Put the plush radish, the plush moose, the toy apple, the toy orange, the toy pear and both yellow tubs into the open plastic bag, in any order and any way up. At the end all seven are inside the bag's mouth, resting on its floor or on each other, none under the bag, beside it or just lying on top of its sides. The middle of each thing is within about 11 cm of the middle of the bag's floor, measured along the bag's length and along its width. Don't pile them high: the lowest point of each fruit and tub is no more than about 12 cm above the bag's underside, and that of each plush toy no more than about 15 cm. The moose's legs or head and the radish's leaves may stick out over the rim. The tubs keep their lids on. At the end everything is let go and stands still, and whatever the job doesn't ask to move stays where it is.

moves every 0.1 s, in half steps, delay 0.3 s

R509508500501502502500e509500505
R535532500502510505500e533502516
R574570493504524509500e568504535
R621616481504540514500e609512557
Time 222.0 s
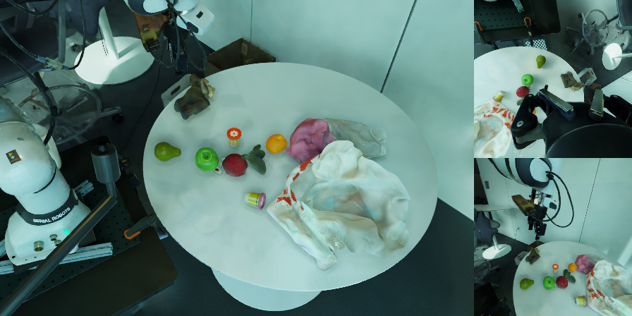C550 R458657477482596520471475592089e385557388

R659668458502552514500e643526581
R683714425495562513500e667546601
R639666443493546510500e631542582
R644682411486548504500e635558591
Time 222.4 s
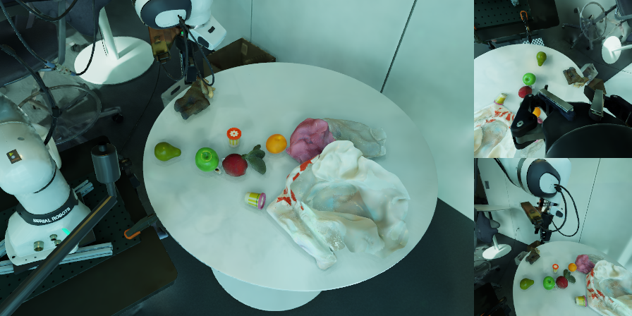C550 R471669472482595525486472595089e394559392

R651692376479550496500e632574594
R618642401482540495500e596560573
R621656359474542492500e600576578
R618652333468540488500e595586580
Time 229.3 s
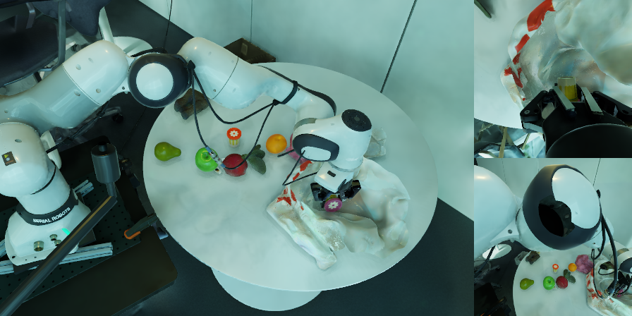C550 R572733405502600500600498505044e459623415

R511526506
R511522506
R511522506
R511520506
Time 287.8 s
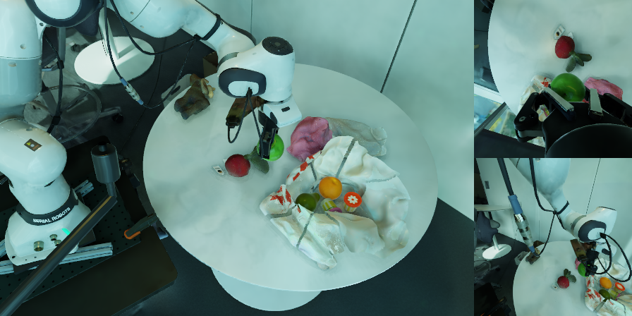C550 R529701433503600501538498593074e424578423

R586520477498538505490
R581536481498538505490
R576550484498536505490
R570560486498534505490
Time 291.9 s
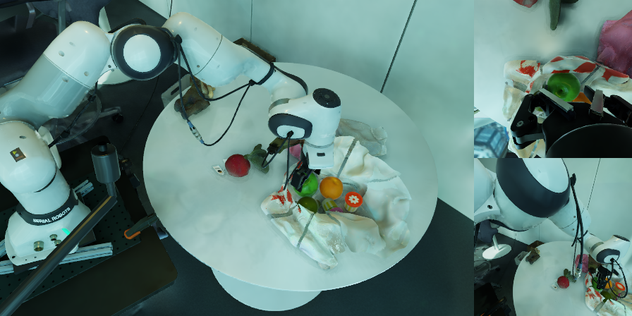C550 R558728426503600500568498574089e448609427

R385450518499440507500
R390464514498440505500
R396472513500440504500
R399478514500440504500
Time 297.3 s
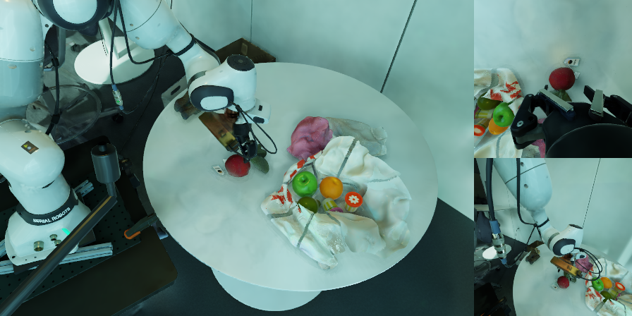C550 R504725447499600499444501583089e423579425

R507574506
R507564506
R505542506
R506522508
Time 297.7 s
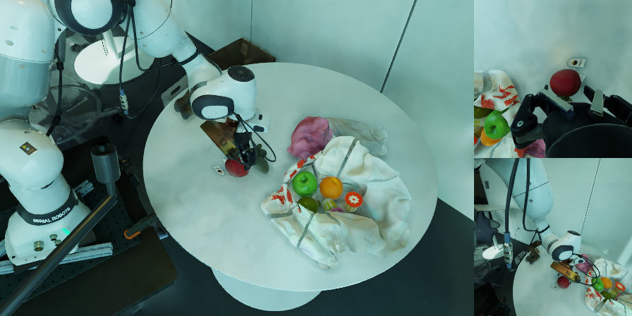C550 R504735446500600498444502583089e427585429

R504506509506500499500
R504500509506500499500
R501498508506500499500
R499498507507500501500
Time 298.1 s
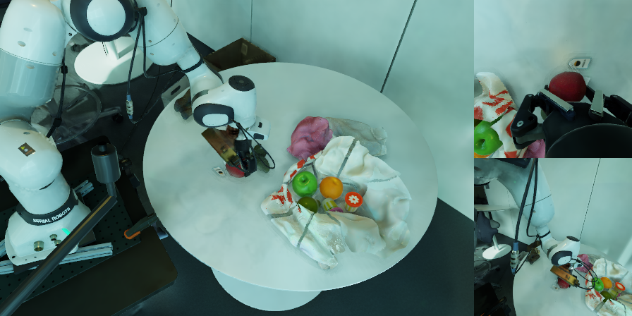C550 R505740446500600497444502583089e430589431

R498498505505500502460
R499496503503500501460
R499494503503500501460
R496496502503500501460
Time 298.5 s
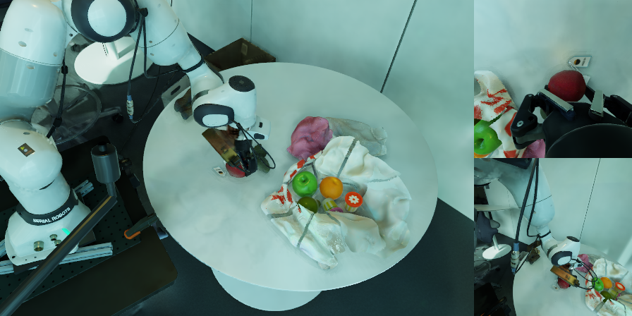C550 R505741447500600499444501583086e431589430

R495498502501500502460
R496498500500500500460
R503470497500504500490
R509442491500508500490
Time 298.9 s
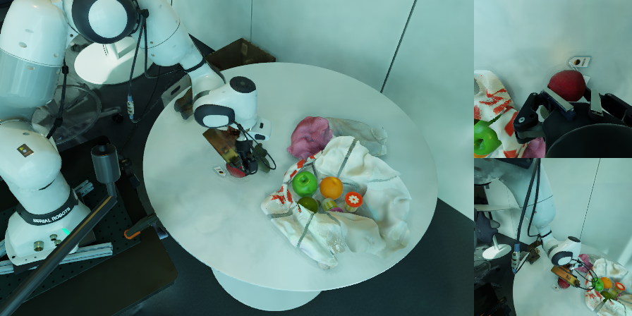C550 R506740447500600500444500583077e431589430

R535410476500520500490
R554384459498532501490
R572378446496542502490
R585384440496548502490
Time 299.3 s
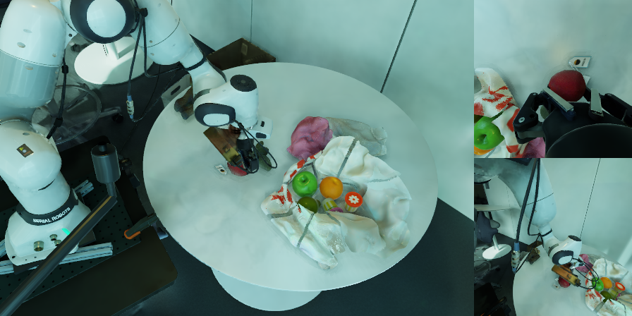C550 R508736447501600502446499584077e430586428

R582408444496548502490
R578432448496546502490
R564452456495542502490
R565462458495542502490
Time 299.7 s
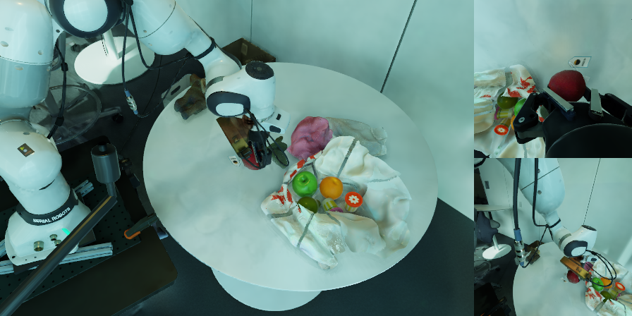C550 R521718439503600503465498594077e428581423

R570466456495542502490
R567474459493538503490
R574478456493540503490
R579480456495542502490
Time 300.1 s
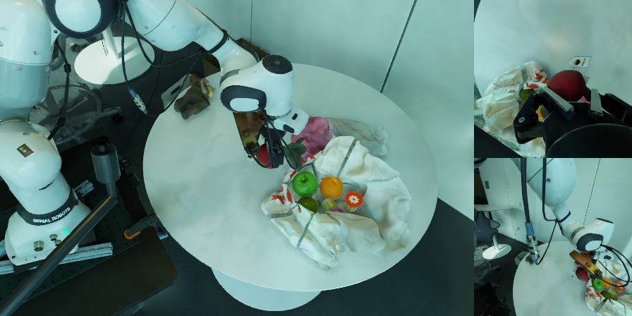C550 R531710433504600504484497599077e430581420

R572484461495538502490
R576486459495540502490
R581488460496542502490
R576490464497538503490
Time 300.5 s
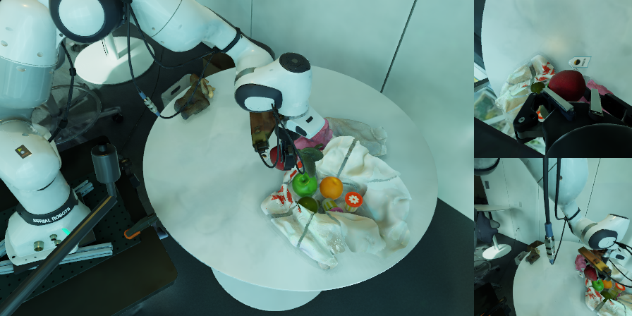C550 R541706427506600503502497600077e433583419

R581494462497538503490
R586496457497540503490
R585500460495538502490
R589508458495538502490
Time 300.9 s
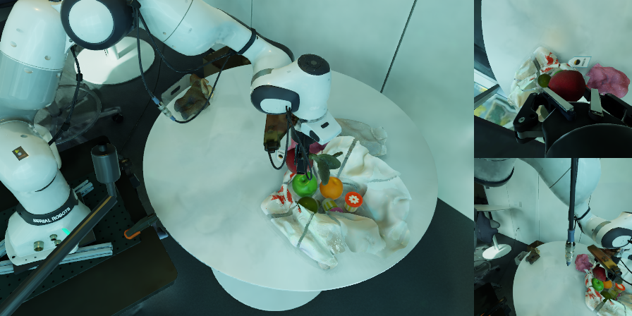C550 R550703422507600504517495598077e437587419

R590516460495538504490
R593522458497538503490
R572522470495528504490
R567538474495526504490
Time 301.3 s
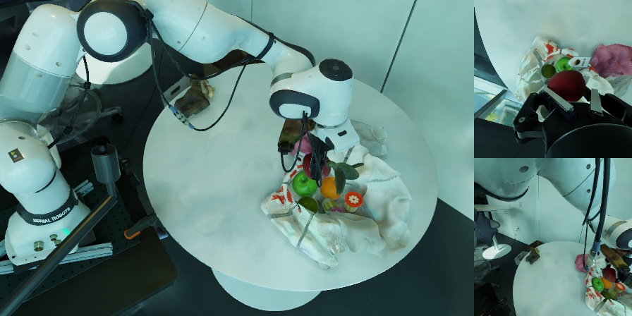C550 R562701414508600504537494593077e445594416

R565554480495526504490
R566564481497526503490
R555560486497522503490
R539564494495516504490
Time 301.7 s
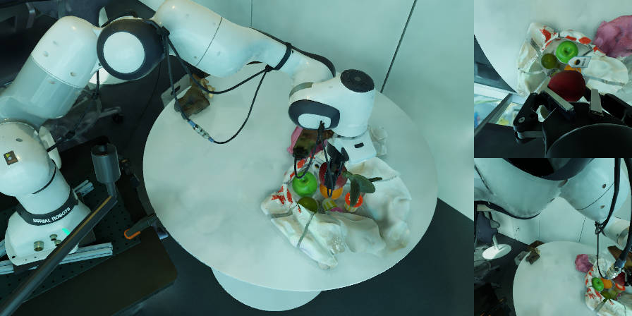C550 R571703408509600503547493588077e451602414

R525560502495512504490
R516556511495508504490
R510550513497506503490
R508544512497506503490
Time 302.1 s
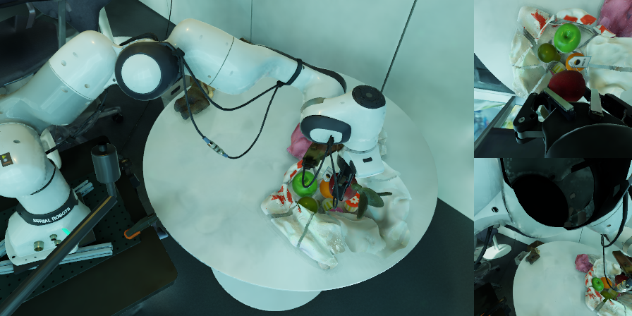C550 R579712404509600503556493583077e457612411

R509536509496506502490
R510532509496506502490
R510530509498506501490
R510530509
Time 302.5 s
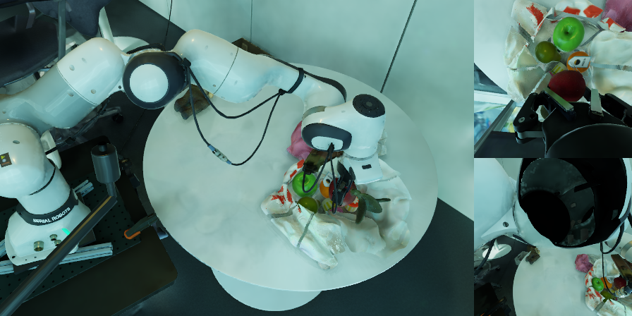C550 R579718404508600502557494582077e459617410

R509532509
R509528509
R509522509
R507520510
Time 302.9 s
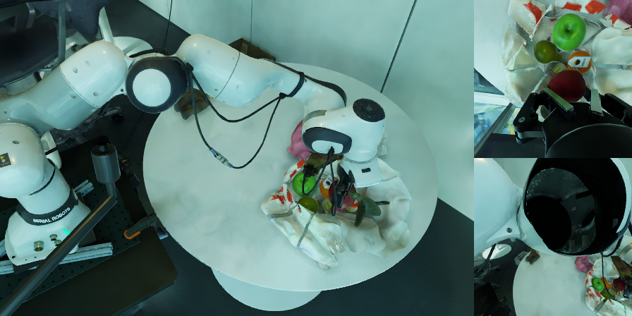C550 R579720404508600503558493581077e460619410

R507518510
R504518509
R506518508
R503516507
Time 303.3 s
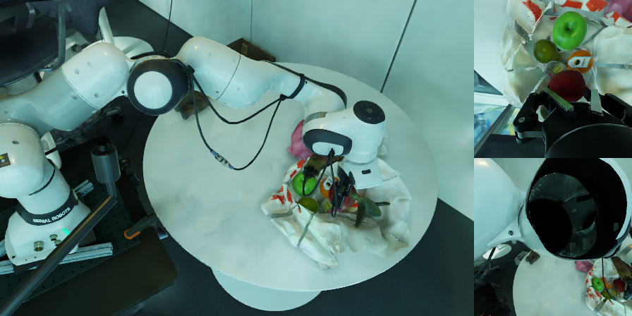C550 R580721404508600503558493581077e460620410

R504512505
R503504501
hold
R500496496
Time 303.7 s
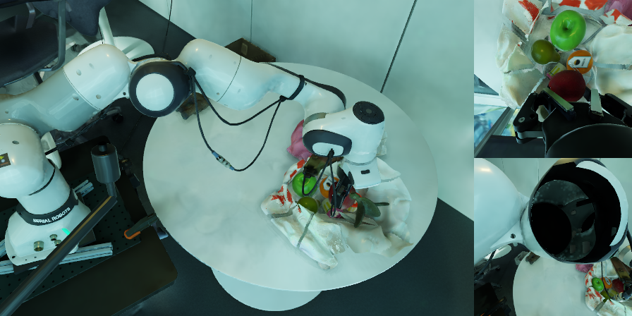C550 R580723405508600502559494580077e461622410

R499496494
R499494494
R498496495
R498496495
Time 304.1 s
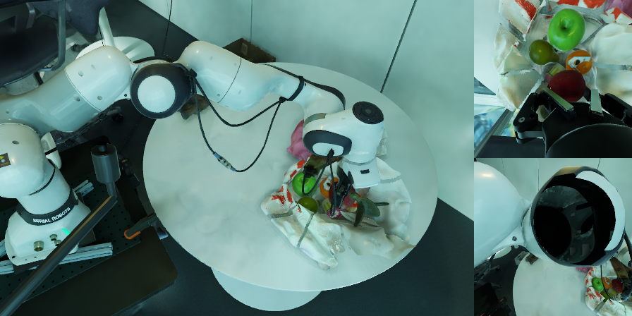C550 R580724406508600502559494580077e461623410

R497496497
R497498499
hold
hold
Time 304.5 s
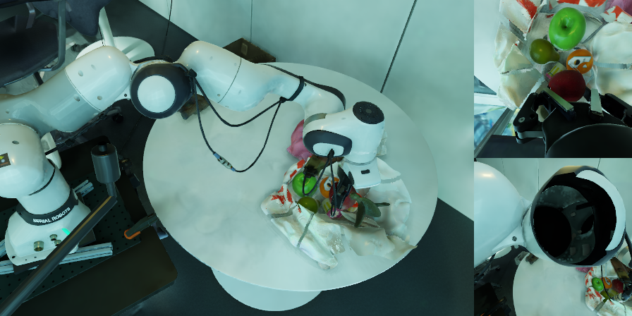C550 R581724405508600502559494580077e461623410

R496498502
R496498502
R496498502
R496498502
R496498502
R496498502
R496498502
R498498501500500500514
R498498501500500500512
R497498499500500500512
R497500499500500500506
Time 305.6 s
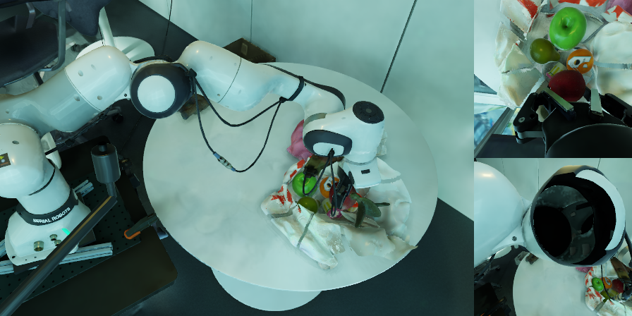C550 R581723405508600501559494581077e461622410

R487474506498498501500
R480450513498494501500
R453428543498484501500
R427416572499476503500
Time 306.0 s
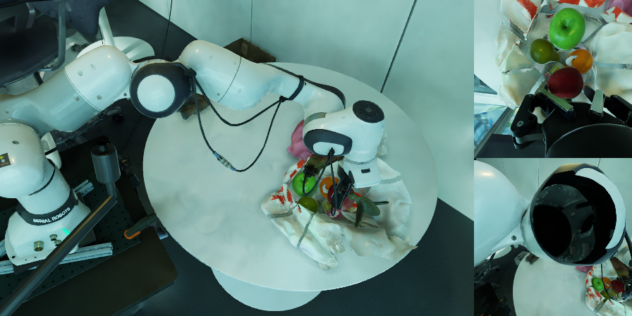C550 R580723405508600501559494581089e460620411

R412430583499472503500
R408448583501472502500
R413466574501472502500
R434482545500478500500
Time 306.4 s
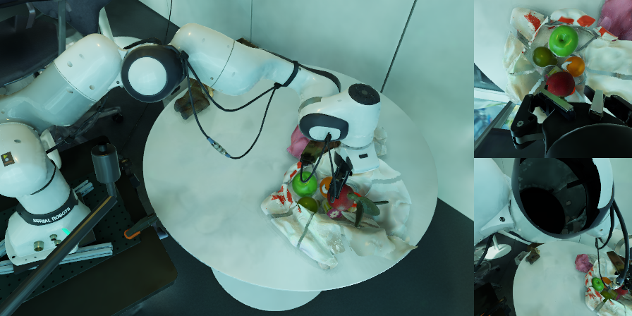C550 R575712413507600500552496585089e455612416

R441488539500476500500
R443490543499474498500
R439488554499470498500
R451488548499476498500
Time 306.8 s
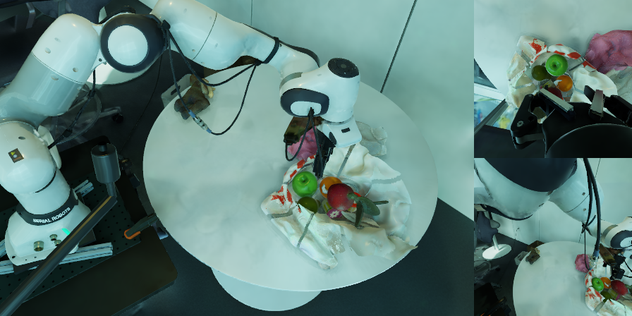C550 R564708424506600500543497590089e448602422

R449488553499474498500
R450488555499470498500
R445488559501466497500
R458490549501472497500
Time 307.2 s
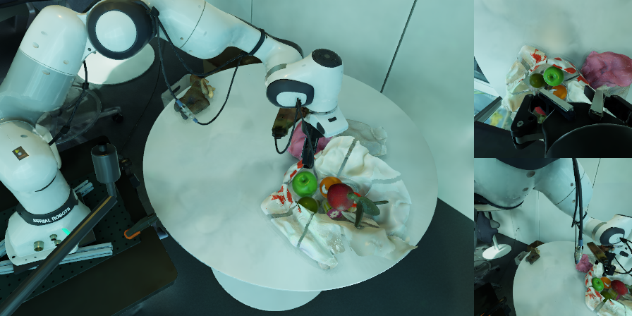C550 R555707433505600500531499595089e441596425

R456490554501472497500
R454492558502470499500
R448492565502466499500
R463492549503472497500
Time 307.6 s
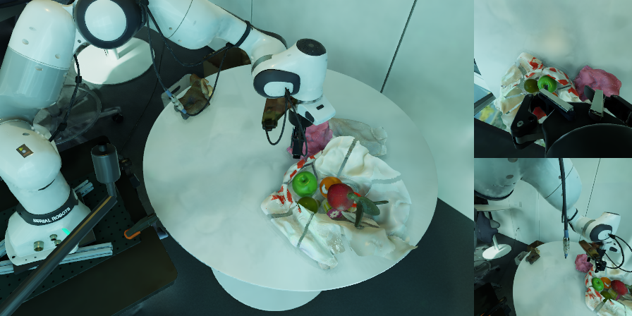C550 R547707441504600499518500598089e436591427

R462492552503472497500
R459494555501468497500
R453494562501466497500
R449496571501462497500
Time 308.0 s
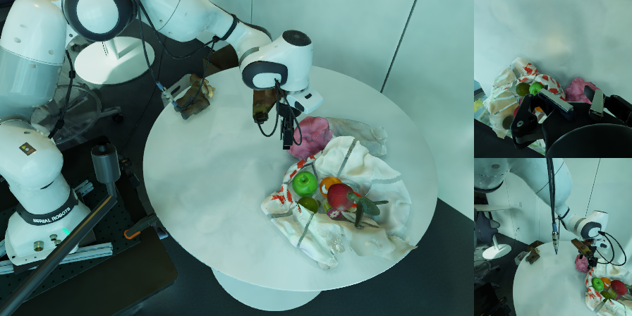C550 R539707450503600499504501600089e431588429

R447496574501462497500
R450496570501462497500
R451496568503462497500
R452498570504460498500
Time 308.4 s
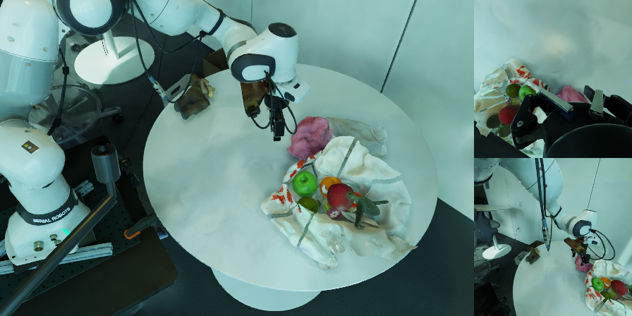C550 R529707460502600499487502599089e427586430

R453498567504462498500
R454498569504462498500
R454498569501462497500
R454500569501462497500
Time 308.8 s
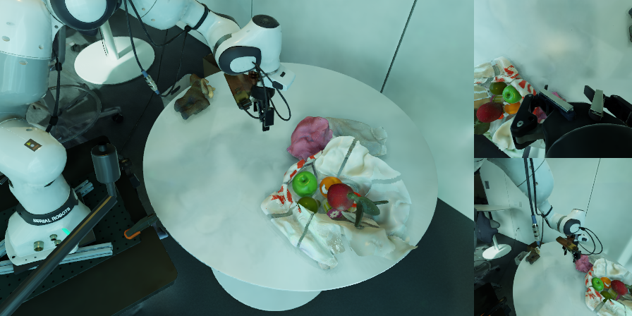C550 R520708470502600499469502595089e423584432

R455502571503462497500
R454502573504464498500
R456504572504464498500
R456504572504464498500
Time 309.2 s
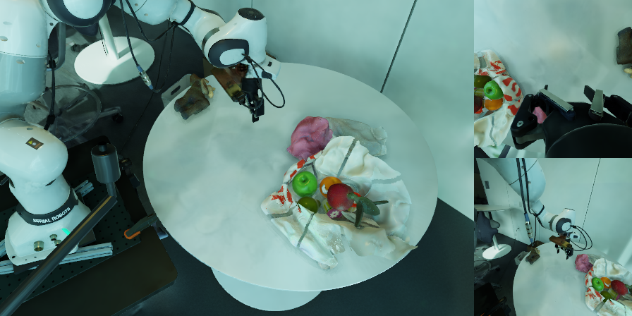C550 R511709479501600498454502589089e420583433

R456504574503464497500
R455506575503464497500
R471502559503472497500
R471504559504474498500
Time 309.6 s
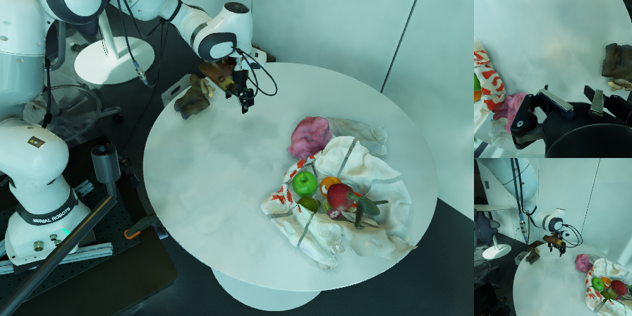C550 R500711491500600499437501578089e416583435

R472508561504472498500
R468510571504470498500
R479508562503476497500
R478510569503476497500
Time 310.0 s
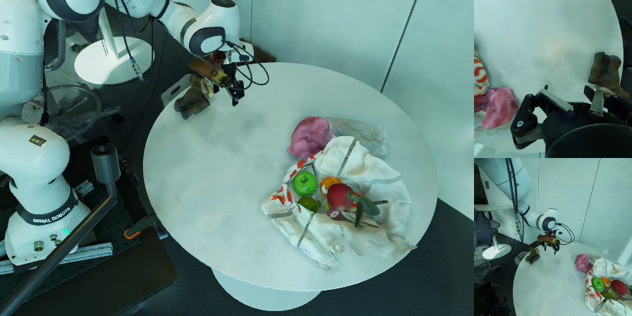C550 R492712500500600499427501568089e414583437

R478514573503476497500
R473520582503474497500
R485520570503478497500
R484524573501480497500
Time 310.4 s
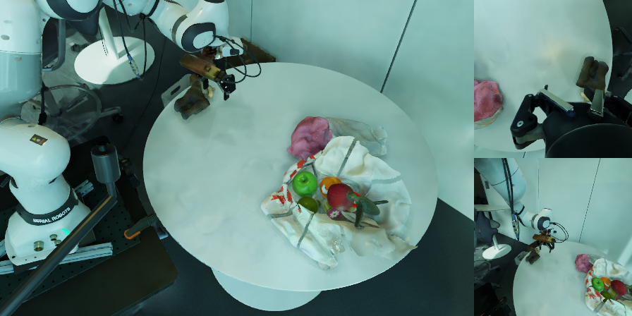C550 R483713507499600499419500559089e412583438

R483526575501480497500
R479528581501478497500
R484526573502482499500
R488528567502486499500
